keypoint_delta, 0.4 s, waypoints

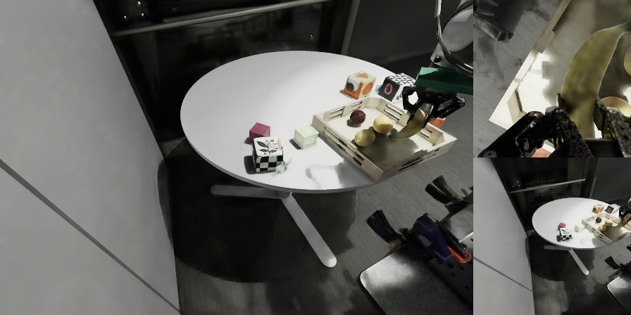R 477 421 527, -1 100 0, -82 0 57, 31. Camera 527, -5 71 71, 100 7 0

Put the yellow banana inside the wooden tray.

R500542501474501517524501482
